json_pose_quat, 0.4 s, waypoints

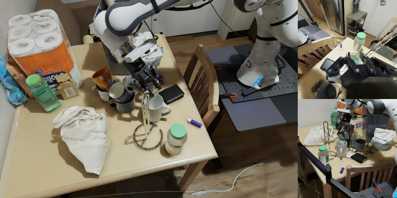R 582 151 199, -49 60 -63, 77 64 1, 42. Camera 692 619 802, -11 -58 -81, -98 19 -1
{"arm": {"position": [0.582, 0.151, 0.199], "rotation": [0.387, -0.383, -0.818, -0.187], "gripper": 0.042}}

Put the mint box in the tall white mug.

{"arm": {"position": [0.580, 0.147, 0.180], "rotation": [0.385, -0.384, -0.820, -0.178], "gripper": 0.003}}
